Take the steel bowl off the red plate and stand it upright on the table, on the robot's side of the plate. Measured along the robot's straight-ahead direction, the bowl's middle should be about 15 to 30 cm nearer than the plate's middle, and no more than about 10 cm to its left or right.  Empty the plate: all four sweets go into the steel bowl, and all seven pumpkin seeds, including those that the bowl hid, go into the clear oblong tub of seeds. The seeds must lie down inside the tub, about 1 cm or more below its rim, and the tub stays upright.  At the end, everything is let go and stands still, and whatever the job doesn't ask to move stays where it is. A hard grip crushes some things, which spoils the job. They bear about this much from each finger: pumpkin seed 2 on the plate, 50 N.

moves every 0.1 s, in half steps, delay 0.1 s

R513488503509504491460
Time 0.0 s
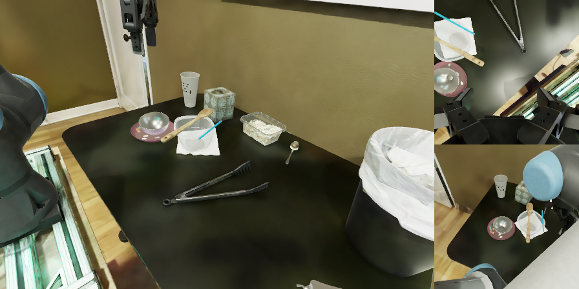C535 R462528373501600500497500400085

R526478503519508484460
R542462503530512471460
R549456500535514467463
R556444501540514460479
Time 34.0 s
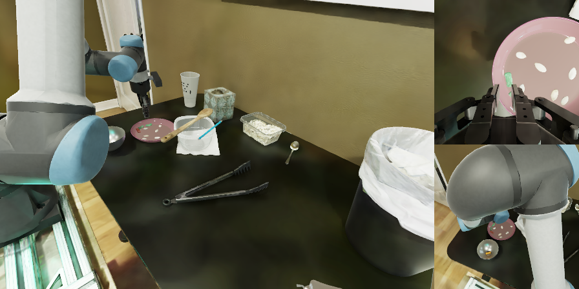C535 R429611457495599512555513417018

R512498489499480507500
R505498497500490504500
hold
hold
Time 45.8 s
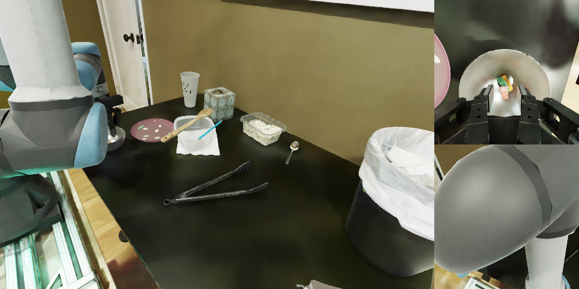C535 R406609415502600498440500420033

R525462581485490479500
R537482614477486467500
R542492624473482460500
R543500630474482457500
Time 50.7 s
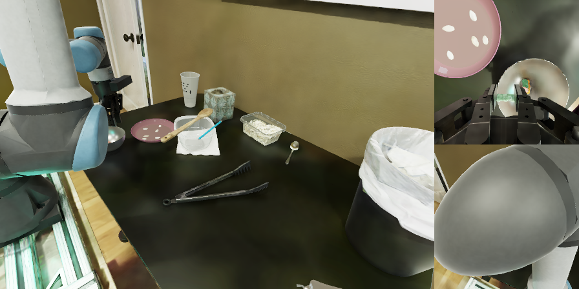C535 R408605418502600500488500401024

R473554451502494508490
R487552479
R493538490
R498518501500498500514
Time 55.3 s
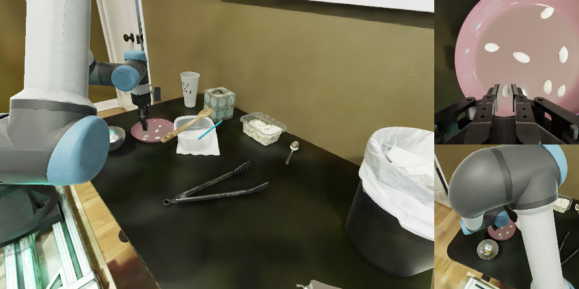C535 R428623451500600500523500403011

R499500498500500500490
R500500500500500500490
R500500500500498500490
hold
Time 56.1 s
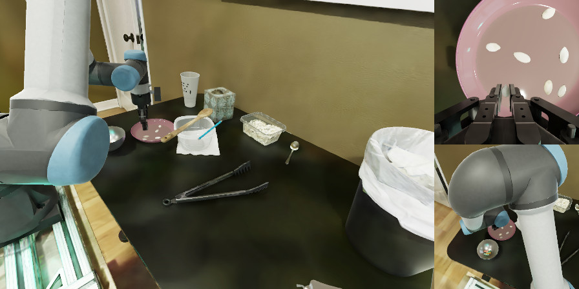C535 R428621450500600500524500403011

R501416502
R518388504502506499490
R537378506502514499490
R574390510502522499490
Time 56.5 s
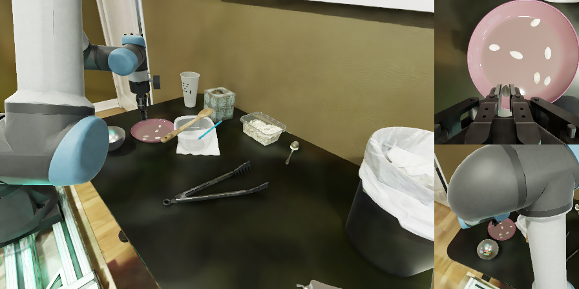C535 R432603450500600499519499402011

R601408510502526499490
R632444512502532499490
R645464512503536501490
R657484513503540501490
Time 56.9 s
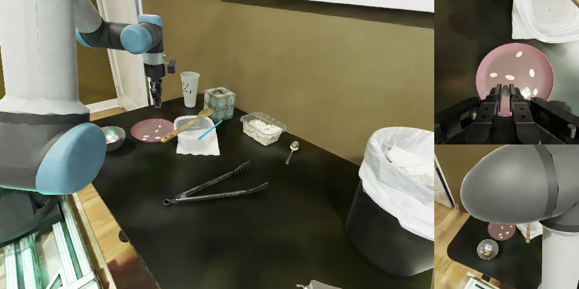C535 R455594452500600500499500400011

R656490511502540499490
R656496511502542499490
R656498511500544500490
R657498510500546500490
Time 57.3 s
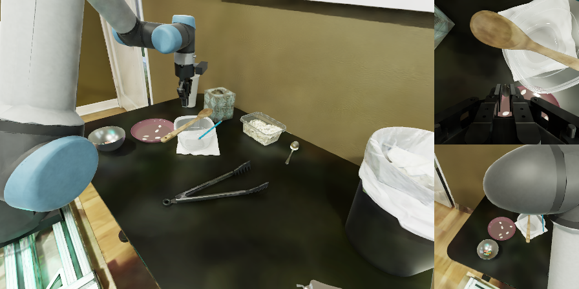C535 R483593453500600500472500404011

R657496509500546500490
R657496509502544499490
R657498509502544499490
R655498509500542500490
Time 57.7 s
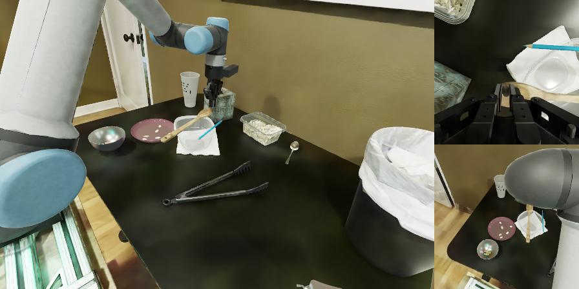C535 R507593454500600500450500414011

R655498509500540500490
R657502509500536500490
R657506509499534498490
R645526508499526498490
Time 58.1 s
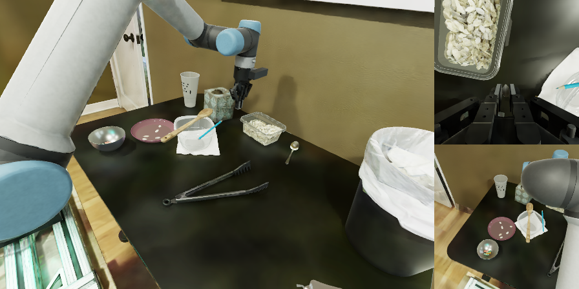C535 R535594456500600500431500428011

R633544507500522500490
R596570503502512499490
R566578503502506499490
R529566499
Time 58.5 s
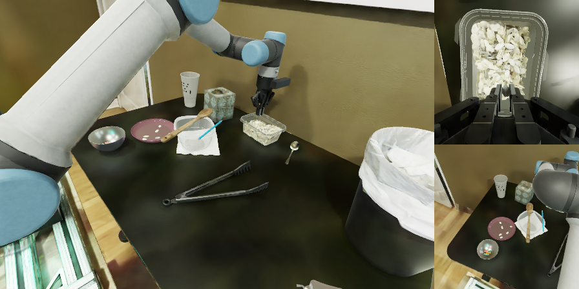C535 R553605457500600500424500435011

R518544500
R506520499500500500514
R504508500500498500512
R504500500500498500512
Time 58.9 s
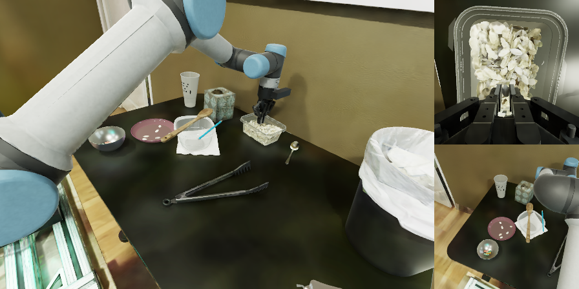C535 R555610457500600500424500435018

R504498500500498500505
R504498500
R503498501
hold
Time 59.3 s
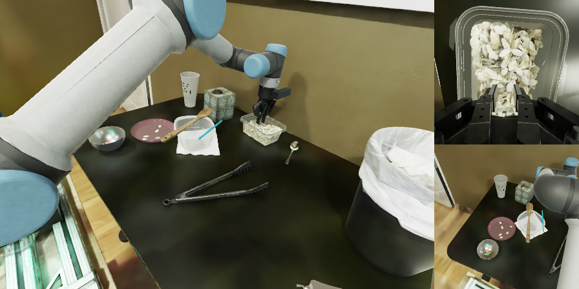C535 R555610457500600500425500434023

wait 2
R500488500
R500478500
R497450499
R494426501
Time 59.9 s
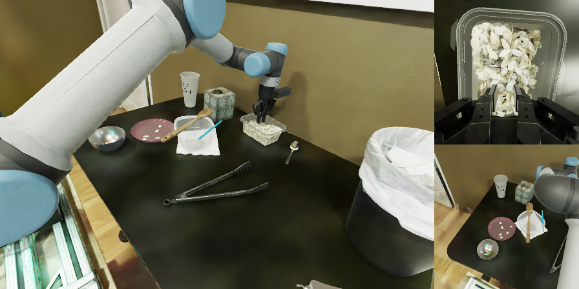C535 R555606456499600499425499434023

R462416495502492499494
R432422489502484499494
R390444481502472499494
R370458478502466499500
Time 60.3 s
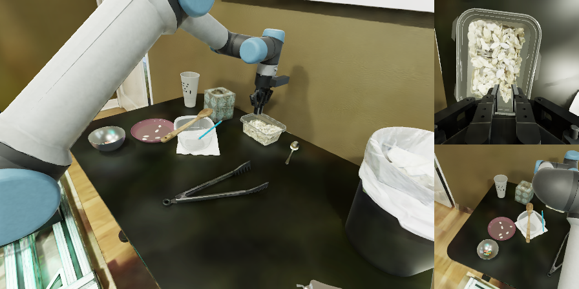C535 R545596454499600499430499428017

R355478474502460499500
R355484474502456499500
R352490474502452499500
R352490474502450499500
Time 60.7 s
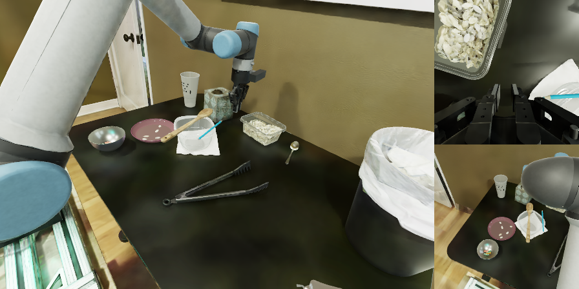C535 R515594448499600500456500410017

R352490474502448499500
R352492474500446500500
R351494472500446500500
R353494471500448500500
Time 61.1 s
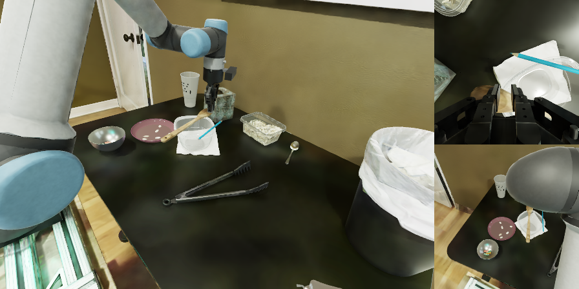C535 R489594443499600499487499401017

R353494471502452499500
R354494473502452499500
R354502473502456499500
R356508472502460499500
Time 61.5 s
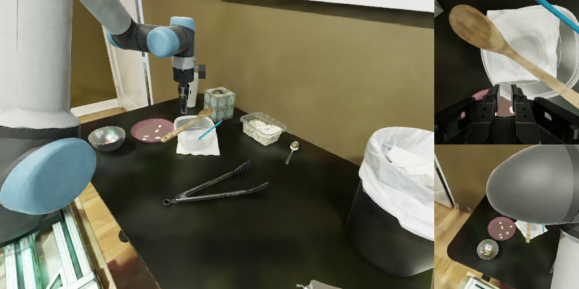C535 R463594438500600500516500401017

R375530473502470499500
R395546479500476500500
R437566487500486500500
R465576493500494500500
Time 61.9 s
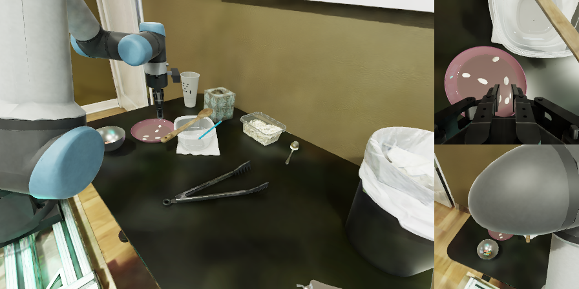C535 R446603435500600500529500404017

R489564496
R494546496
R496518497
R496508497
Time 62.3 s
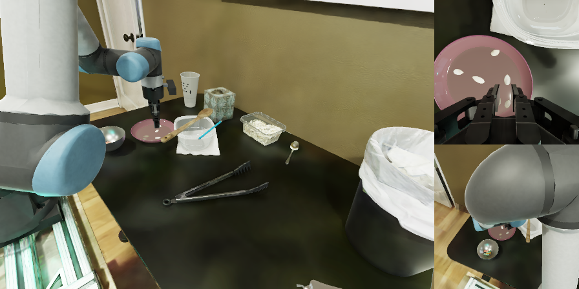C535 R445611435500600500529500404017

hold
hold
hold
hold
hold
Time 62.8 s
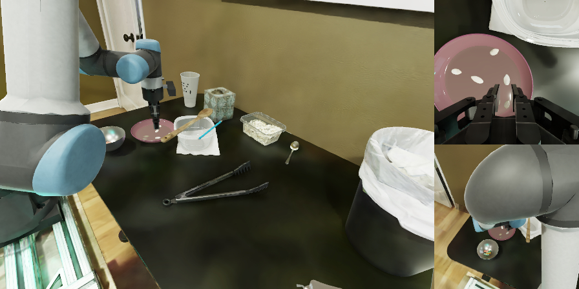C535 R445611435500600500529500404017

hold
R502508499
R502518499
R501540497499498498500
R501556497499496498500
R501560497
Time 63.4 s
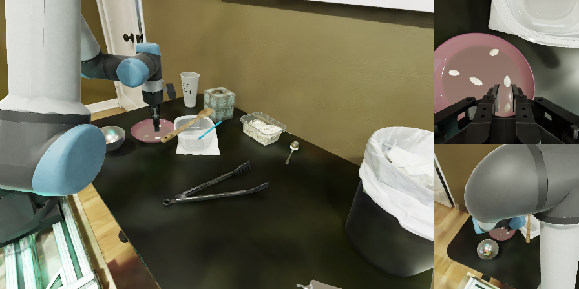C535 R445618435500600500531500405017

R501550497
R501532497
R501520497
R501508497
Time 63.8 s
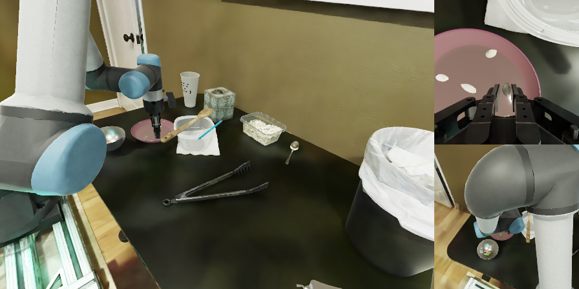C535 R445623435500600500531500405017

R501506497
R501504497
hold
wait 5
R500500500500498500483
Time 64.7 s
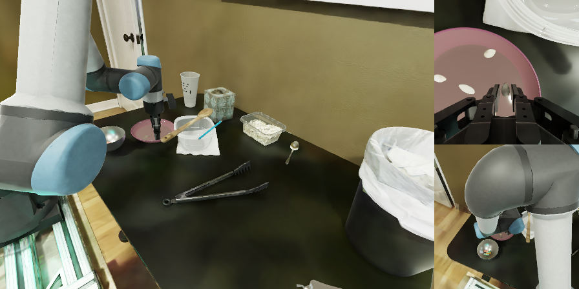C535 R445623434500600500531500405017

R500500500500498500483
R500500500500498500484
R500500500500500500490
R500500500500500500490
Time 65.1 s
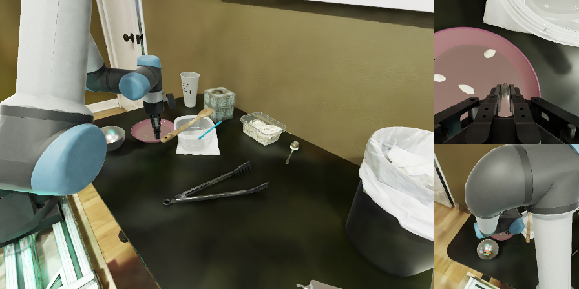C535 R445623434500600500532500405010

R500500500500500500490
R500488500
R500478500
R500444500
R503420501
R519390506501506502490
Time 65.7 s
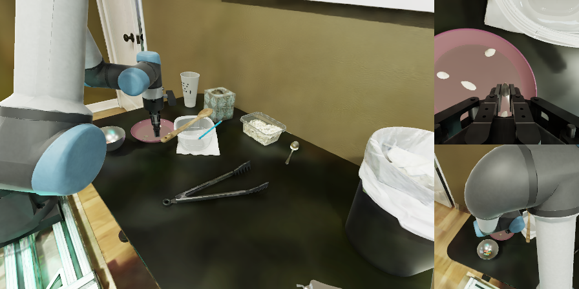C535 R445614434500600499532499405010

R533380512501512502490
R566390520503520501490
R589408525502522499490
R621442531502528499490
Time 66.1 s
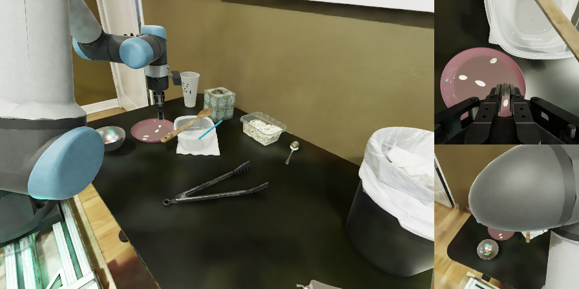C535 R455598436500600500522500402010

R634462535502530499490
R646484536502534499490
R648492535500536500490
R648496535500538500490
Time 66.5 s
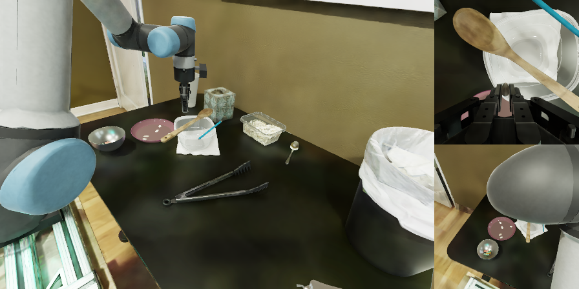C535 R484593443500600500499500400010

R648496535500538500490
R646496536500538500490
R646498536500538500490
R646498536500536500490
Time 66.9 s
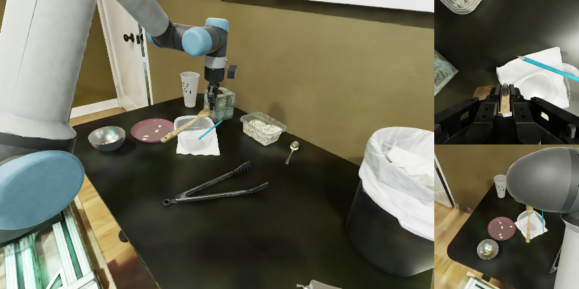C535 R510593449500600500475500403010

R647498534502534499490
R647502534500532500490
R647508534500530500490
R635528533500524500490
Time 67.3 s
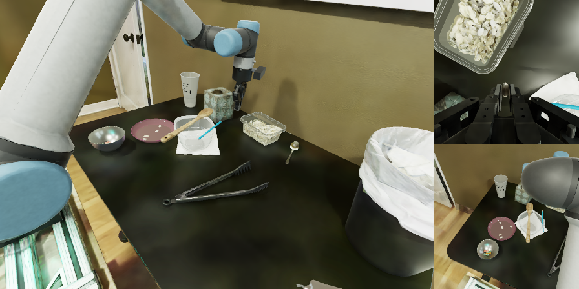C535 R533594454500600500458500409010

R623548530500520500490
R586568519500512500490
R558576513
R522564504
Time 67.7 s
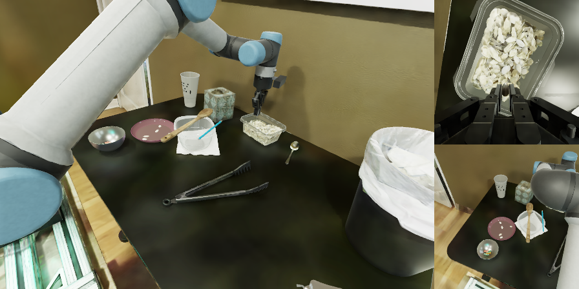C535 R551605458500600500450500413010

R512544505
R503518501500498500514
R503508501500496500507
R501500502502496499507
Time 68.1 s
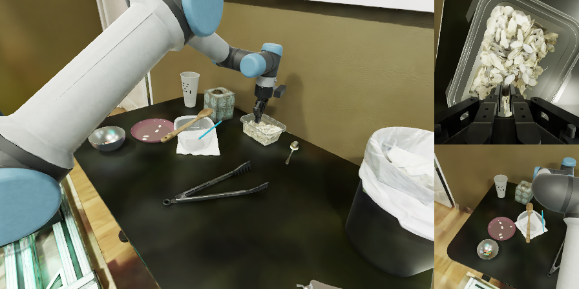C535 R552610458500600500452500412018

hold
hold
R501494502
R501496502
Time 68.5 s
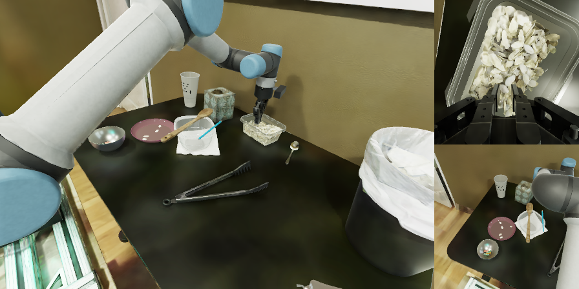C535 R552611459500600500452500412017

R501496502
R501496502
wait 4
R500486500
R500476500
R496450500
